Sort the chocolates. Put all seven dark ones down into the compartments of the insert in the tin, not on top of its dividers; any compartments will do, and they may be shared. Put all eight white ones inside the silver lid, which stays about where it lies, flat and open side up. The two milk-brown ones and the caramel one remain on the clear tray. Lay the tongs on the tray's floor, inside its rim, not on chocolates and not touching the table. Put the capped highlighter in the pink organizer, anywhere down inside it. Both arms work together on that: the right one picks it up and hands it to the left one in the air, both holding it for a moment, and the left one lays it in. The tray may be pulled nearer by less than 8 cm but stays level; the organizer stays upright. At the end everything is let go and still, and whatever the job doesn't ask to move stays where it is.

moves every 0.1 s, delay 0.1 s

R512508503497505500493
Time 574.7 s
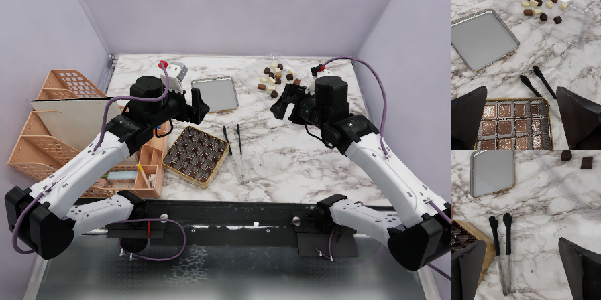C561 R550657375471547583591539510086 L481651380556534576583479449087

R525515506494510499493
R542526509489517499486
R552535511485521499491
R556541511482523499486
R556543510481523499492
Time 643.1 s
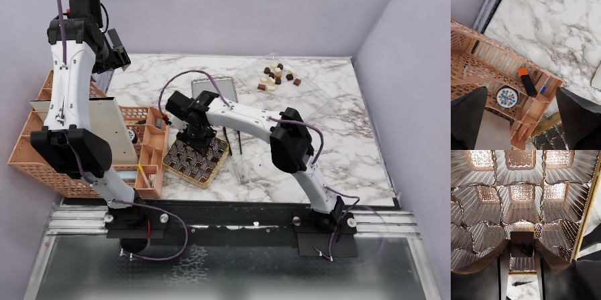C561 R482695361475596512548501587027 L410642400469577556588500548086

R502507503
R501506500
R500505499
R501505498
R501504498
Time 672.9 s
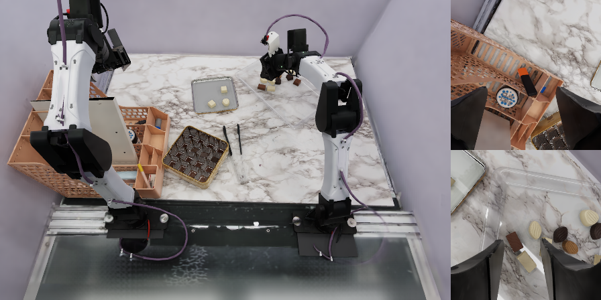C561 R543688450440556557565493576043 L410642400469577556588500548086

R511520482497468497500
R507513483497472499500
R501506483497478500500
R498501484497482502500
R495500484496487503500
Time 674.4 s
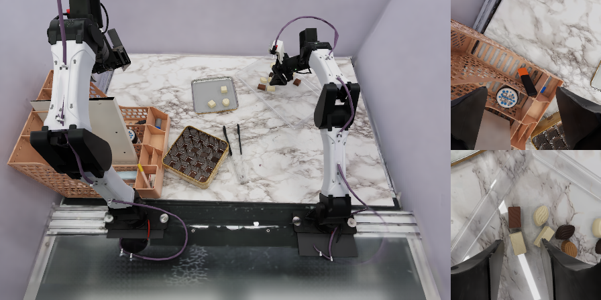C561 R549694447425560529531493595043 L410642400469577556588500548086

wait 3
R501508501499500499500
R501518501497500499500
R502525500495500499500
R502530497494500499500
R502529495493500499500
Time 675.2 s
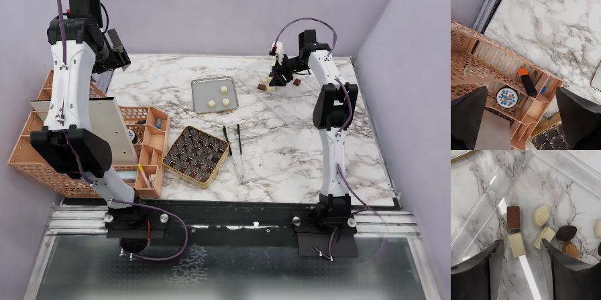C561 R549696447425560528531494595043 L410642400469577556588500548086

R501524495495500499500
R501520496495500499500
R500520496496500499500
R500515497497500499500
R500511497
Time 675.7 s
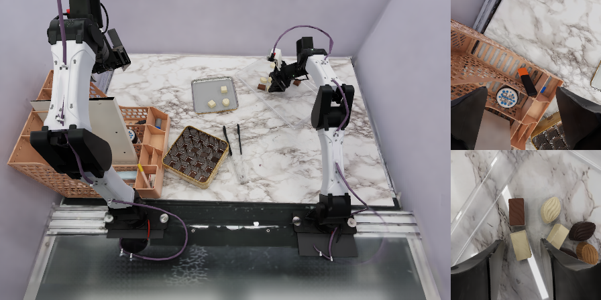C561 R549705446425562525531500595043 L410642400469577556588500548086

R500507498
R500507498
R501506498
R500506498
R500506498
R500506498
R501506498
R500505498
R500503500
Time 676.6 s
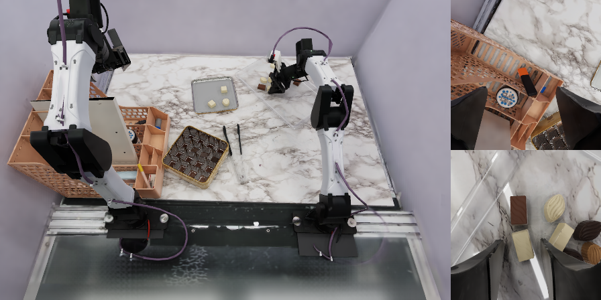C561 R549707445425562524531501595043 L410642400469577556588500548086

hold
R501499502
R501499502
R501499502
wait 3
R501499501500500500460
R501499501500500500460
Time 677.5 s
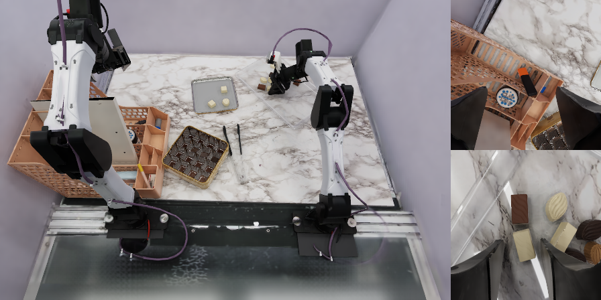C561 R549708445425562523531502595037 L410642400469577556588500548086

R500499501500500500470
R500499501500500500481
R500499500500500500481
R500499499500500500481
R499484500503500500490
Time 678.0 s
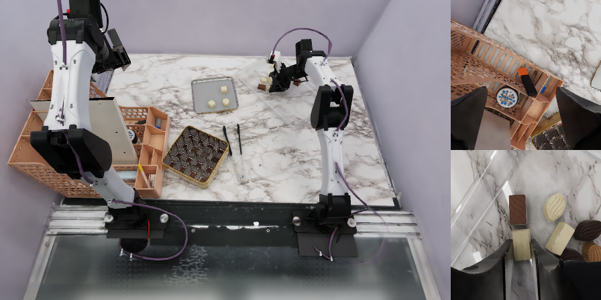C561 R549708446426562524531501595020 L410642400469577556588500548086

R499468501506500500490
R495450502509500501490
R491433503512501501490
R469430501512504502490
R448437497510507503490
R425453493505509504490
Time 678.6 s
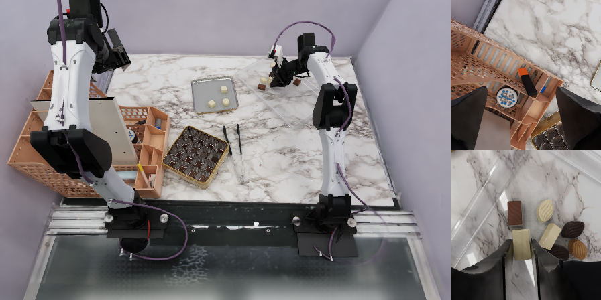C561 R548698446427562529533495594020 L410642400469577556588500548086

R411467493503511505490
R412478495501513506490
R420484496500516506490
R426483500500518506490
R427486502501519506490
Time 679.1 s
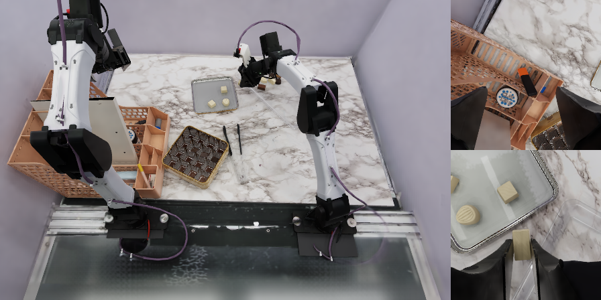C561 R515695441428561533539496592020 L410642400469577556588500548086

R427493502500519506490
R426501503500518506490
R443513503498515505490
R461519504497513503490
R484519506497511502490
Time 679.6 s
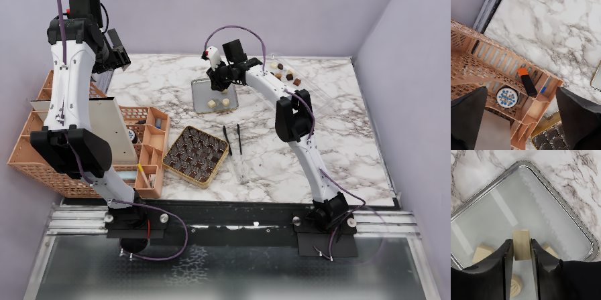C561 R487698438432561541551499586020 L410642400469577556588500548086

R496514508498509502490
R502507508499507502490
R500503507500505502490
R500502507500504502490
R500501507501504502490
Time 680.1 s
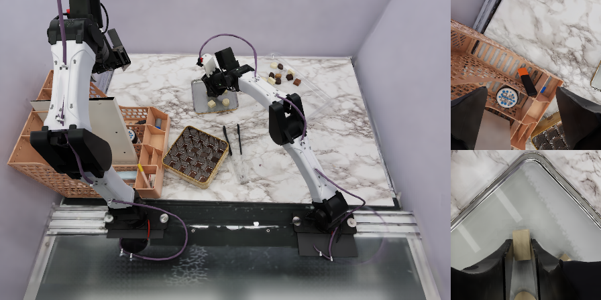C561 R485706437435564542555502583020 L410642400469577556588500548086

R499496507501503503490
R499493507502503503490
R499493507502503503490
R499493507502503503490
R499493507502503503490
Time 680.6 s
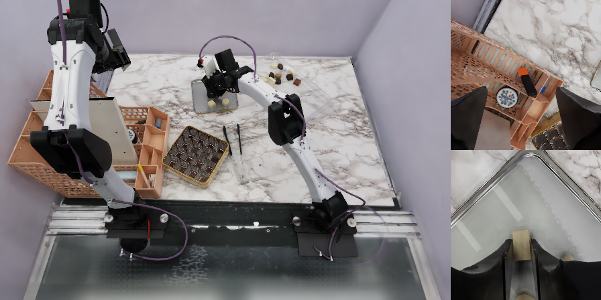C561 R485707437436564542556502583020 L410642400469577556588500548086

R499494506502502502490
R499495504
R499497501
R499498500
R499498500
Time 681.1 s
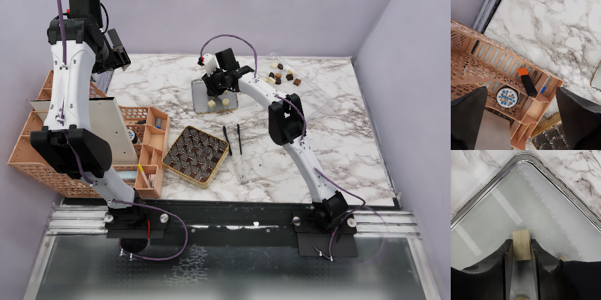C561 R485706439436562544558502581020 L410642400469577556588500548086

hold
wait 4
R500499499500500500514
R500499499500500500514
R500499499500500500513
hold
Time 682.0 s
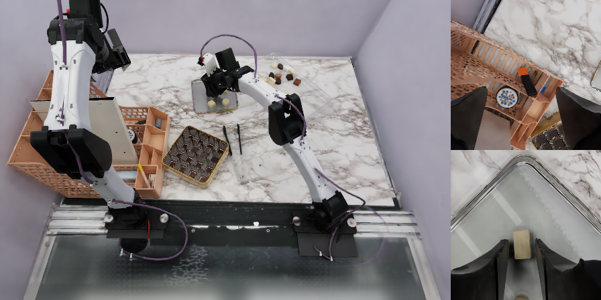C561 R485706439436562545558502581032 L410642400469577556588500548086

hold
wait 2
R500483500502500501500
R499465501505500503500
R506446505507500505500
R512427509510501506500
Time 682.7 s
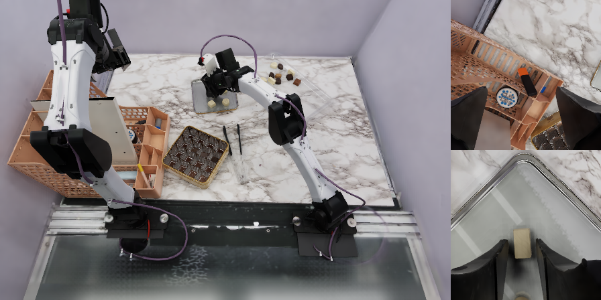C561 R485706439436563544558502581032 L410642400469577556588500548086

R534426519510502506505
R556437526508503504505
R575460530505503501507
R583479532502503499500
R581499527500501498500
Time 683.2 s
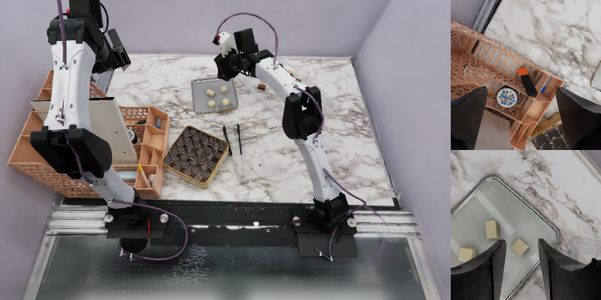C561 R502686448436555554564498577039 L410642400469577556588500548086

R574508521499499497500
R565514517499497498500
R558516516499497498500
R543518511499496499500
R532522508498495499500
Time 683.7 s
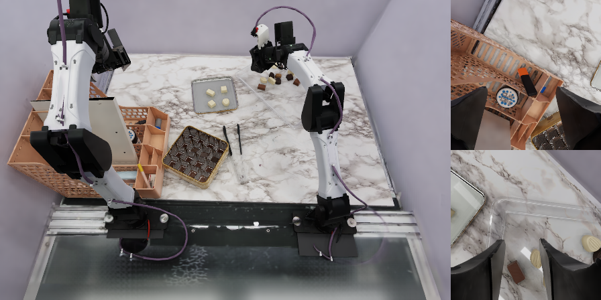C561 R535687459443556560570496571040 L410642400469577556588500548086

R518522505498495499500
R509519503498495499500
R501514499498495499500
R497508498498495500500
R496505498499495500500
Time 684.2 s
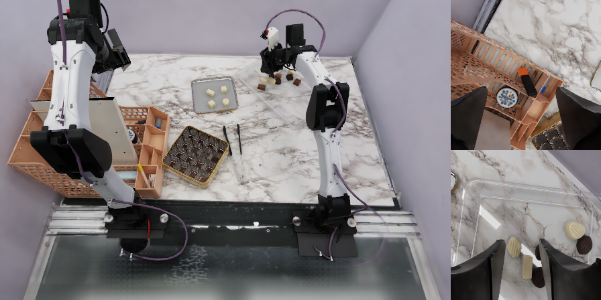C561 R544692462443557560570495571040 L410642400469577556588500548086

R496506498498495501500
R496509497498496501500
R495510496497496500500
R496510496497497500500
R498507497498498500500
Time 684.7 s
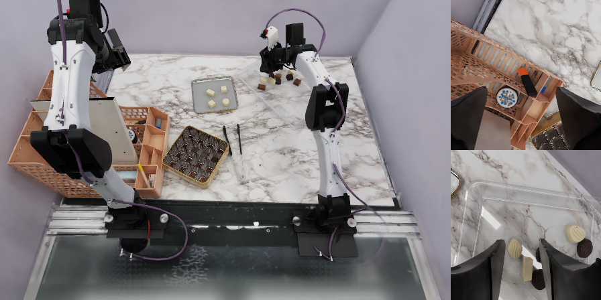C561 R543692462442557558568496573040 L410642400469577556588500548086

R500503498
R499498499
R499498500
R500498500
R501498500
R501498500
R500498500
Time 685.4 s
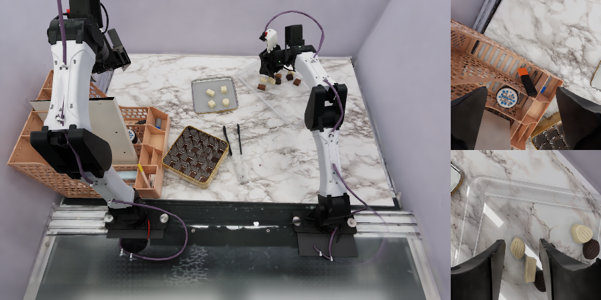C561 R542694461441558556567497574040 L410642400469577556588500548086

R500496501
R500494502
R500494502
R500494502
R499503501500500500500
R499512500498500500500
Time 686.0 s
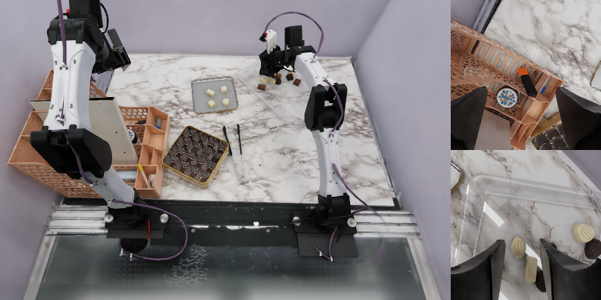C561 R542695461441558556567497574040 L410642400469577556588500548086

R499519498497500499500
R500526498495500499500
R500532497494500499500
R501536497494500499500
R501539496493500499500
R501539496493500499500
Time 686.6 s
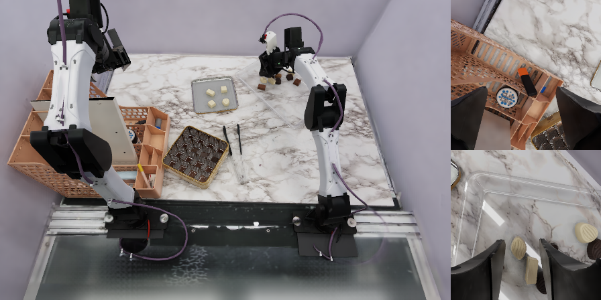C561 R542697461441559555567498574040 L410642400469577556588500548086

R500534497494500499500
R500530497495500499500
R500524497496500499500
R500522498496500499500
R501521498496500499500
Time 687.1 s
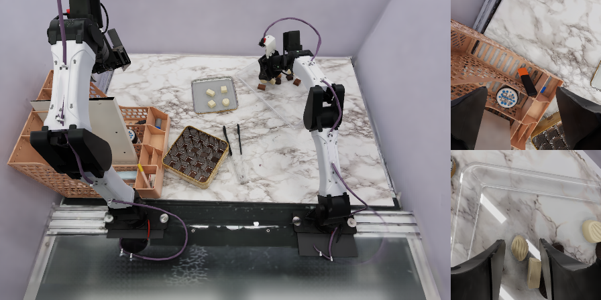C561 R543701460441560554567499574040 L410642400469577556588500548086

R501520498496500499500
R501518498496500499500
R500510499
hold
R501496500
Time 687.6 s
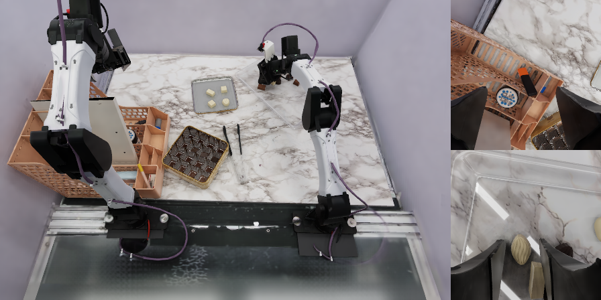C561 R543707460441562551567502574040 L410642400469577556588500548086

R501497499
R501498499
hold
hold
R500498501
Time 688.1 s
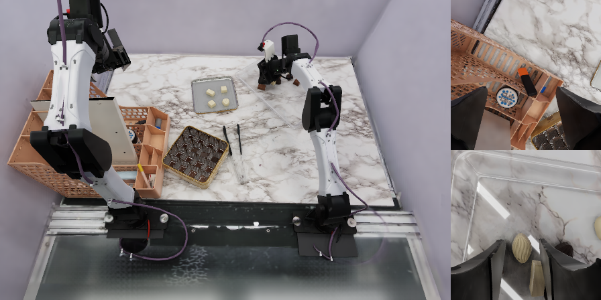C561 R543707459441563551567502574040 L410642400469577556588500548086

R500498501
R500498501
R500498501
R500498501501500500460
R500498501501500500460
R500499501501500500473
R500499501501500500480
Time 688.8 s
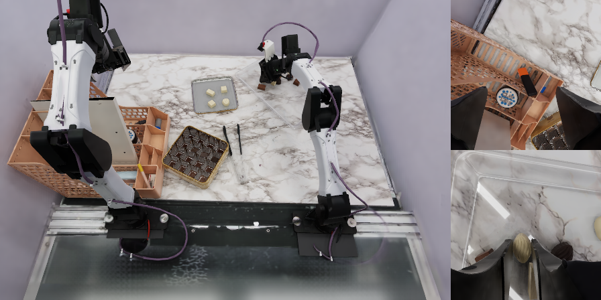C561 R543707459441563551567502574021 L410642400469577556588500548086

R500499501501500500480
R500499501501500500480
R501483502504500501490
R501467503506500501490
R496449503509501502490
R491432503511502502490
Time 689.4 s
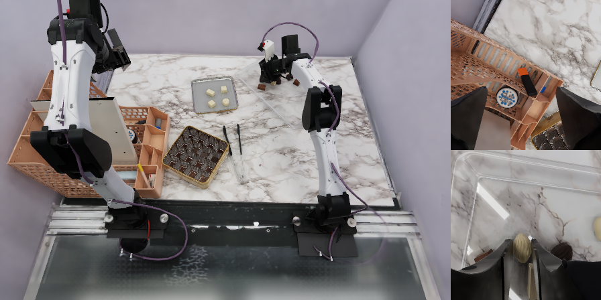C561 R543706460441562551567502574021 L410642400469577556588500548086

R468434497510505504490
R445444492509509505490
R423465485504511506490
R411482482502513507490
R414494484500515508490
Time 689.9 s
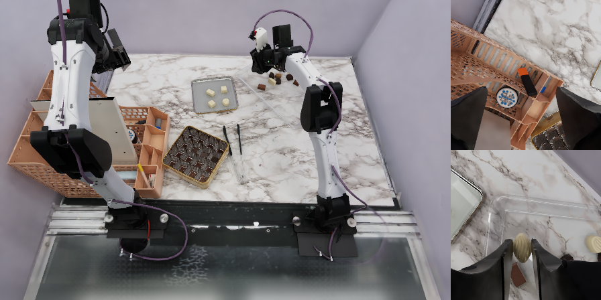C561 R528690458443556560570495571021 L410642400469577556588500548086

R425501487499518508490
R434504492500520508490
R437512495500521508490
R452524499498518505490
R465533499496515503490
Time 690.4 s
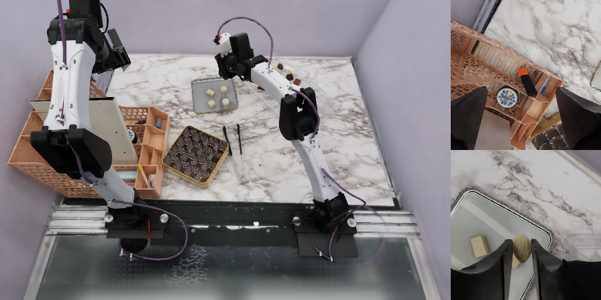C561 R496691451447553567578499562021 L410642400469577556588500548086

R485535501495511501490
R500533501494509499490
R508527503495508499490
R507520503496506499490
R505514503497505500490
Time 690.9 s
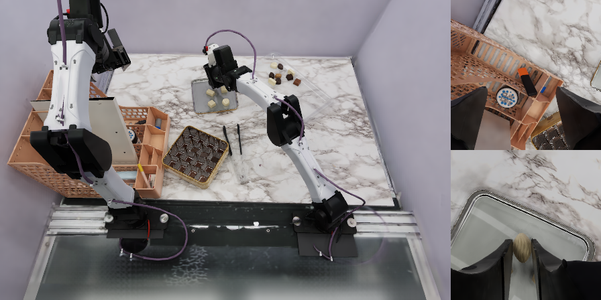C561 R488701449452555568582501557021 L410642400469577556588500548086

R505512503498504500490
R505510503498504500490
R505508503498504501490
R504507502498504501490
R504508502498504501490
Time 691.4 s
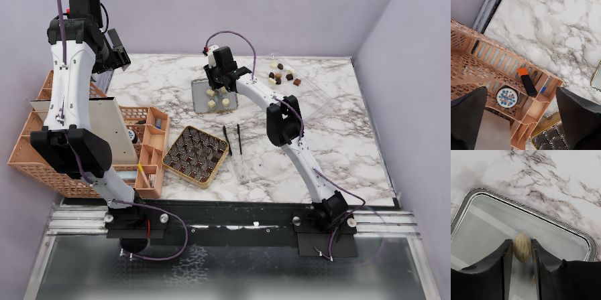C561 R488703449453556568583501556021 L410642400469577556588500548086

R504507502498503500490
R503507502
R502506501
hold
R499496499
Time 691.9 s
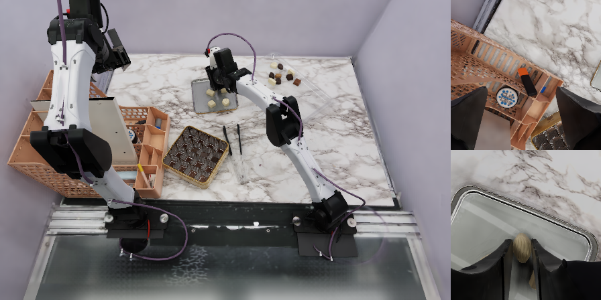C561 R490706449455557569585503553021 L410642400469577556588500548086

R498493500
R498494500
R498495500
R499498499
hold
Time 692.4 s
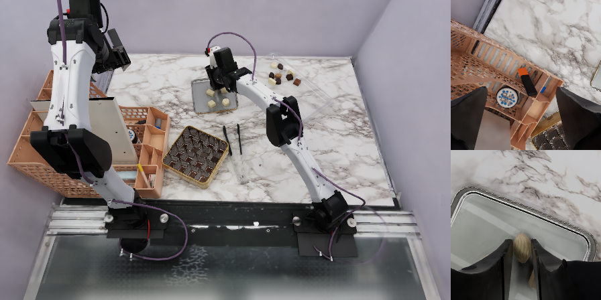C561 R490705450455557569585503553021 L410642400469577556588500548086

hold
R501499500501500500514
R501499500501500500514
R500499500501500500513
R500497500
R499493502
R500493502
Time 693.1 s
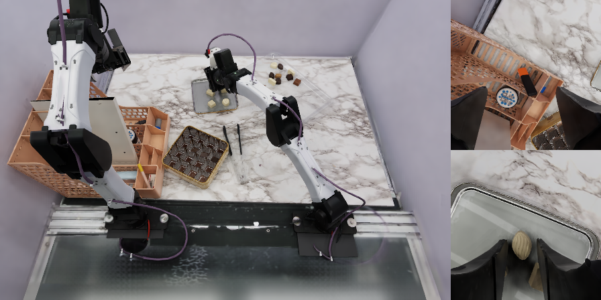C561 R490707449456558568585503553034 L410642400469577556588500548086

R499491502
R498474502504500503500
R498457502506500504500
R505439505508500505500
R511427509510500507500
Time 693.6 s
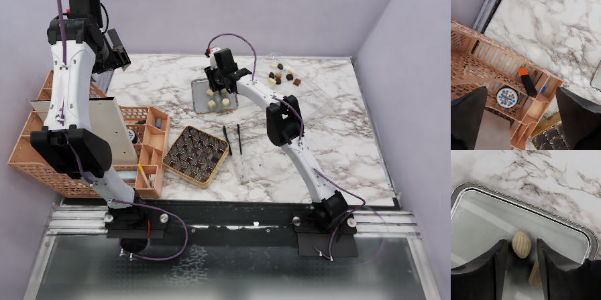C561 R490704449455557569585502553034 L410642400469577556588500548086

R535440514508500505500
R556460518505499502500
R575481522501499499505
R582493525500498497505
R580500522499497496505
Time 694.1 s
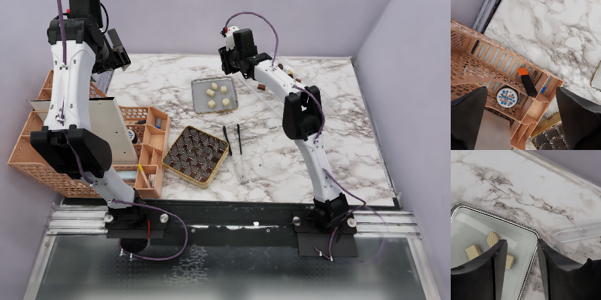C561 R508684455456549575587502549037 L410642400469577556588500548086

R573501517499494497500
R569502513499493497500
R567503512499492497500
R567508510498492497500
R567514510497492497500
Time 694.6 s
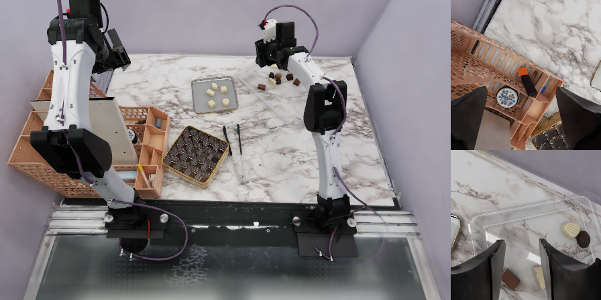C561 R543684465461550577589499546040 L410642400469577556588500548086

R566517511497492497500
R563520513497492497500
R547528510496492498500
R533539504492492498500
R517542498490492499500
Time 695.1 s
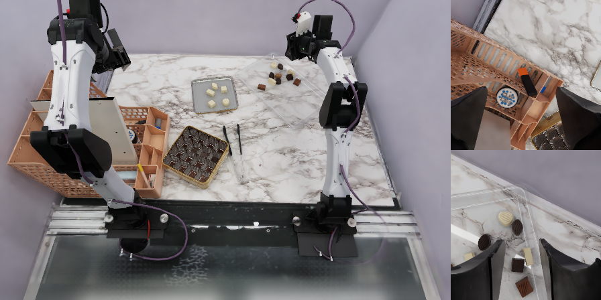C561 R573681471463548579589493545040 L410642400469577556588500548086

R505536497491492500500
R496529494493492501500
R494525493494493501500
R493523493494494501500
R492524494494495501500
